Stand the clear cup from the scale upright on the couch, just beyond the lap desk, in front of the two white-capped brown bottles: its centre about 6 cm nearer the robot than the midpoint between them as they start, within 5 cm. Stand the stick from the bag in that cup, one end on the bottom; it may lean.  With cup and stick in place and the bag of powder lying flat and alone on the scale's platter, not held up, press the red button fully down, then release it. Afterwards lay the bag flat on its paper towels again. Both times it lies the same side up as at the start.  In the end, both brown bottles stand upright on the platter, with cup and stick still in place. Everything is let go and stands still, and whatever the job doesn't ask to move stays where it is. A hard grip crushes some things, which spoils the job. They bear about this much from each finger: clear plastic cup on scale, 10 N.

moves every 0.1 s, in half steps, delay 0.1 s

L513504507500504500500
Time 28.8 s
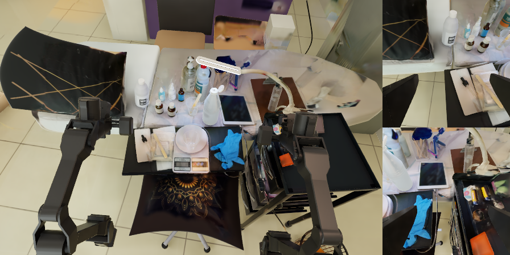C556 R583675370504564576600501494087 L433677380506566575600499492085

L552512522496516501500
L603526537491530502500
L653538543488542504500
L693552534487550506500
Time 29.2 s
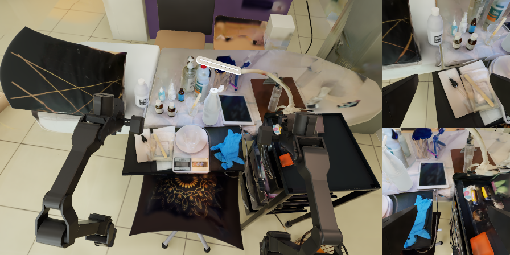C556 R583675370504564576600501494086 L443680384514568572598499482085

L715564513487554506500
L719572487488552507500
L700572466488548507500
L659560458492538506500
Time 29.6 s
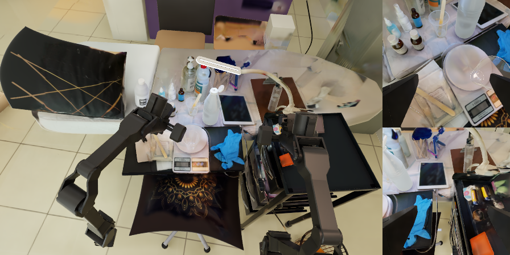C556 R584675370504564576600501494086 L489695386535577554584500445085

L596538468495522504500
L540514486498508501500
L506502501
hold
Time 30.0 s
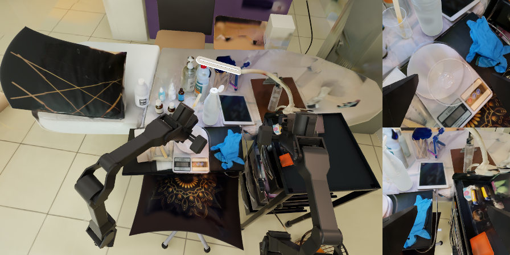C556 R584675370504564576600501494086 L506702381540579546575500434085

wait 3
L501504502
L501506502
L501510502
L500508500
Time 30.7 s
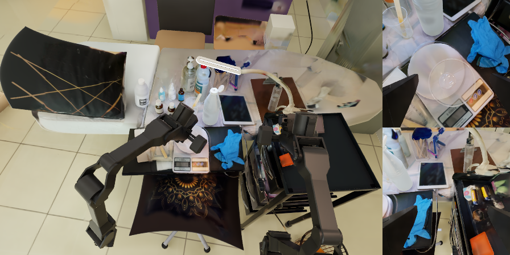C556 R584675370504564576600501494086 L506703381540579546575500434085

L501508502
L501510502
L501510502
L502512499
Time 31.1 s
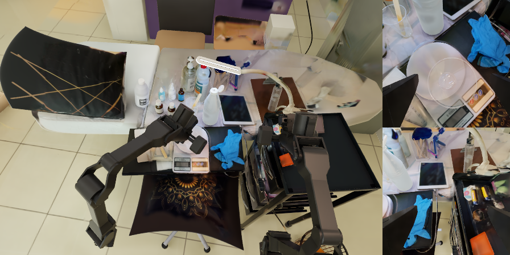C556 R583675370504564576600501494086 L506704381540579546575500434085

L501508502
L500510500
L501508502
L501508502
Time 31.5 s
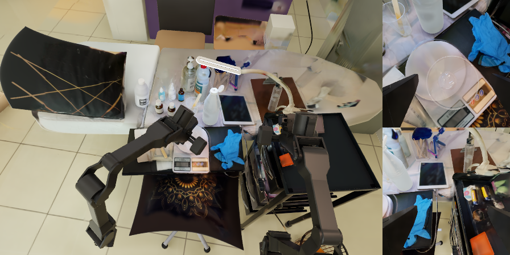C556 R583675370504564576600501494086 L506706381540579546575500434085

L501508502
L500508500
L500508500
L501510502
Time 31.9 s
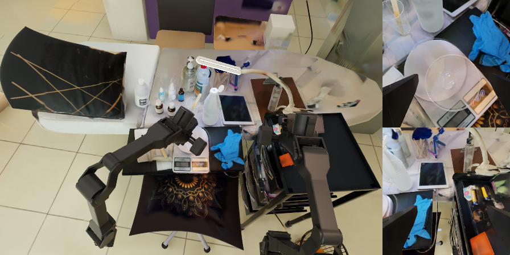C556 R583675370504564576600501494086 L506708381540579546575500434085

L501508502
L501510502
L501510502
L503510500
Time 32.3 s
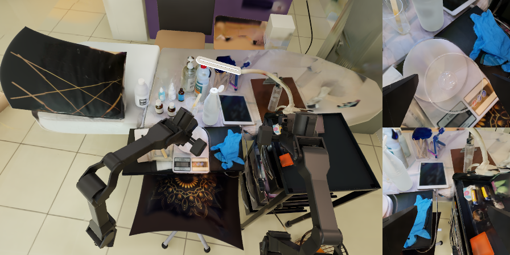C556 R583675370504564576600501494086 L506709382540579546575500434085

L502510499
L500510500
L500510500
L501508502
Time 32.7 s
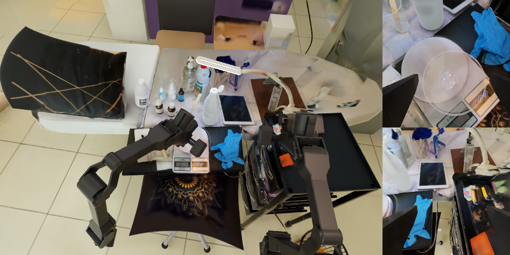C556 R583675370504564576600501494086 L506712382540579546575500434085

L503510500
L503510500
L501510502
L500508500
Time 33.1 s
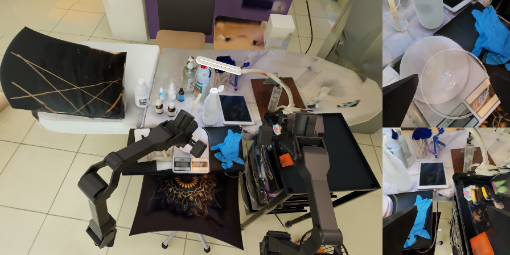C556 R583675370504564576600501494086 L506713382540579546575500434085

hold
hold
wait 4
L500500500500502500495
L500502500500502500495
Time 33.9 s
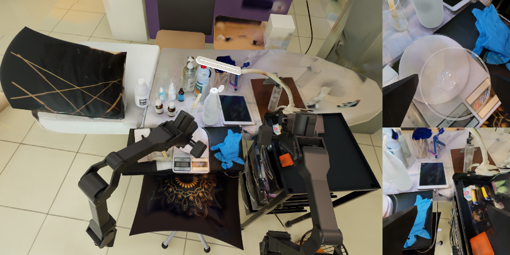C556 R583675370504564576600501494086 L506714382540579546575500434085

L500500500500500500495
L500500500500500500495
L500500500500500500495
L500500500500500500495
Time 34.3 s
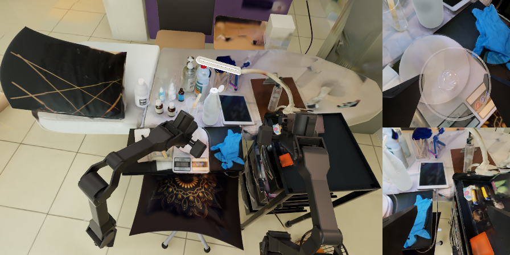C556 R583675370504564576600501494086 L506714382540579546575500434070

L500500500500500500495
hold
hold
hold
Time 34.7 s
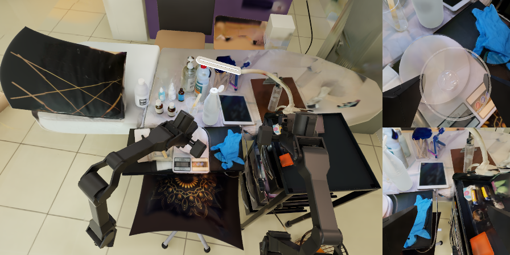C556 R583675370504564576600501494086 L506714382540579546575500434068

hold
L500468500
L499436498
L479418522500486500500
L459424544496472501500
L446426554496464501500
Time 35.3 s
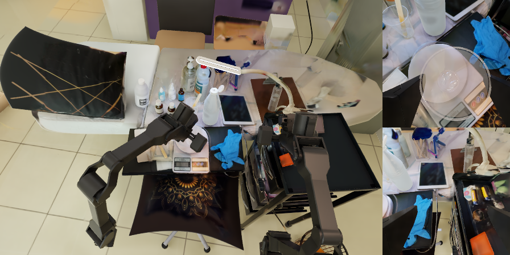C556 R583675370504564576600501494086 L504702385538579548578500438068

L446428554496464501500
L448426553496466501500
L449428555496466501500
L468458531497480503500
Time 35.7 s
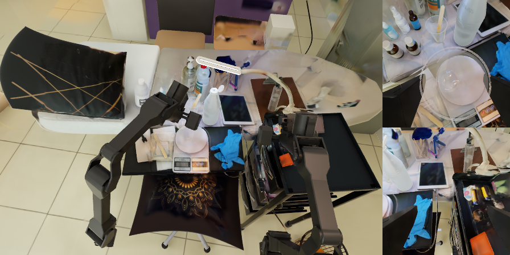C556 R583675370504564576600501494086 L494688396524581553591499459068

L490486510498494501500
L503502500
hold
hold
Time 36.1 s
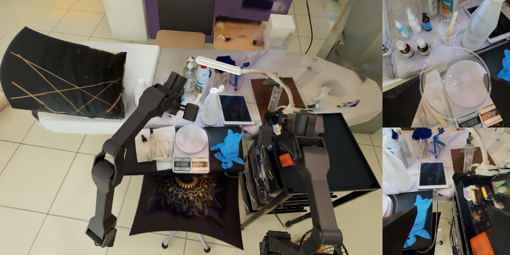C556 R583675370504564576600501494086 L491685399520582553594500465068

hold
hold
L496510508
L485534535500498500500
L469568567501496502500
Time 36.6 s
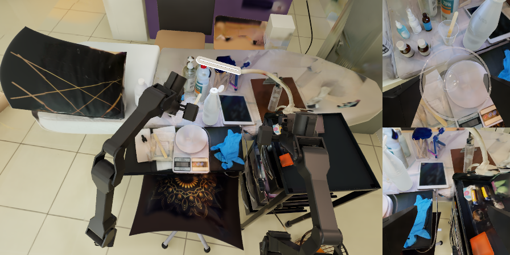C556 R583675370504564576600501494086 L491686401520582554594500465068

L451598589500494503500
L433618596498494501500
L422620592
L421612574500496500500
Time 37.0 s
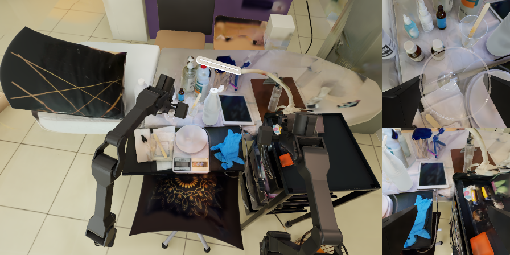C556 R583675370504564576600501494086 L482702415518582554595500468068

L432590553
L457558530
L483526511
L497506503
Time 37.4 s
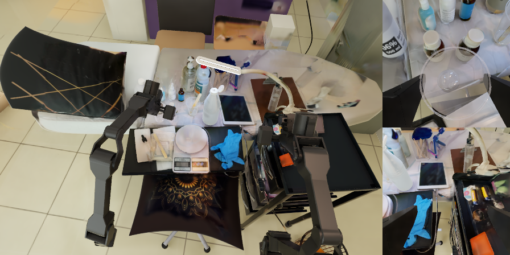C556 R583675370504564576600501494086 L467722426517582554596500470068

hold
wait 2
L500504500
L502506499
L503506500
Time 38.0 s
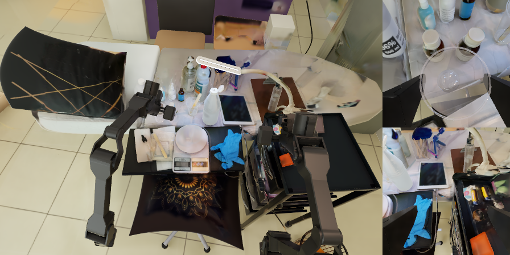C556 R583675370504564576600501494086 L467722426517582554595500470068

L501510502
L501512502
L500510500
L502510499
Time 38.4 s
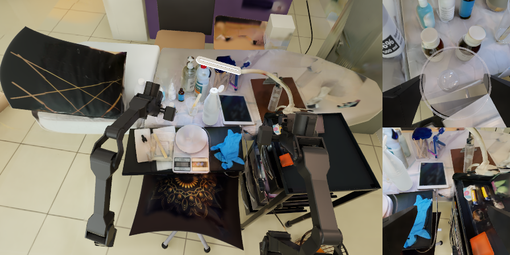C556 R583675370504564576600501494086 L468724426517582554595500470068

L503510500
L501512502
L501510502
L500510500
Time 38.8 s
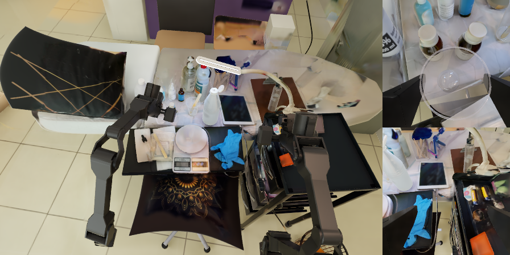C556 R583675370504564576600501494086 L468726426518582554595500470068

L500512500
L500508500
L500508500
L500508500
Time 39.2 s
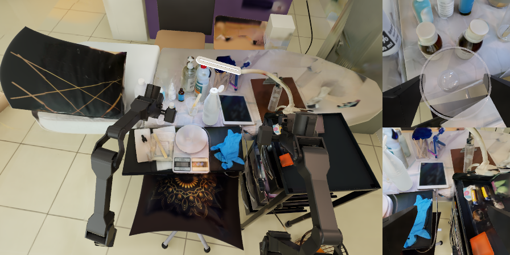C556 R583675370504564576600501494086 L468727426518582554595500470068

L497506500
L500508500
L500510500
L500500500
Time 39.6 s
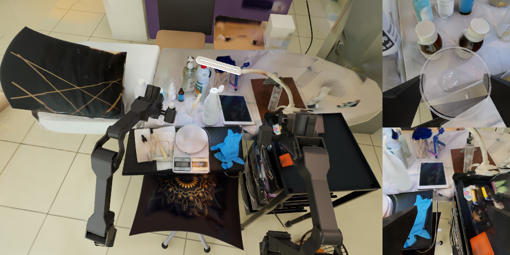C556 R583675370504564576600501494086 L468728426518582554595500470068

hold
hold
hold
hold
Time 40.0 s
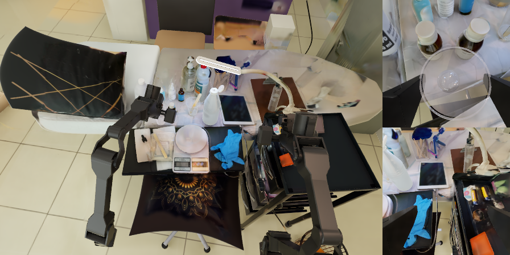C556 R583675370504564576600501494086 L468728426518582554595500470068

L500504500500500500515
L500502500500500500515
L500502500500500500508
L500498500
hold
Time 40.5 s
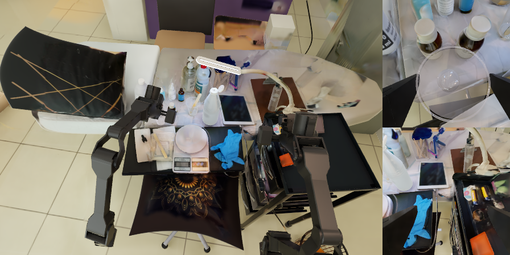C556 R583675370504564576600501494086 L468728426518582554595500470082

hold
hold
L499470498
L500440497
L494432477492490499500
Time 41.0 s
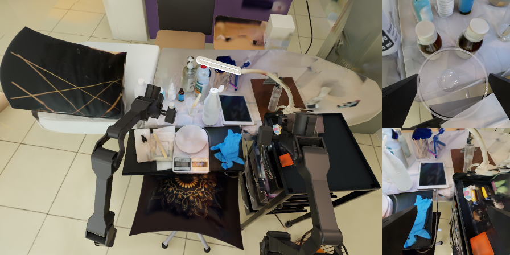C556 R583675370504564576600501494086 L468727426518582554595500470082

L489442455482478497500
L492470465486484499500
L496490488496494498500
hold
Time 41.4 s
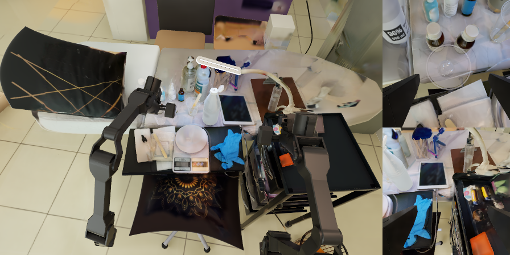C556 R583675370504564576600501494086 L467715420513586549598496480082

hold
hold
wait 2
L500504497497498500500
L497516490487490497500
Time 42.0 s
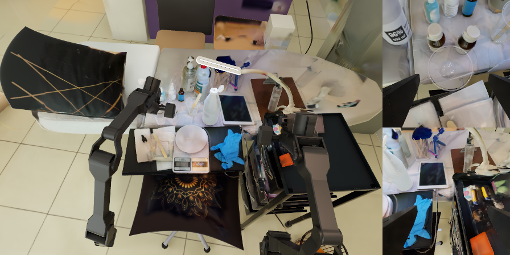C556 R583675370504564576600501494086 L467716421513586549598497479082

L496526480478480492500
L495538468470472491500
L491544461462464492500
L491542454458458493500
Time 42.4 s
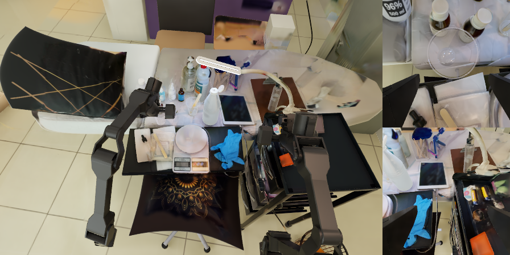C556 R583675370504564576600501494086 L466720417511591540599491492082

L488540448457452494500
L490536446459452497500
L488530450464456501500
L490522456468462502500
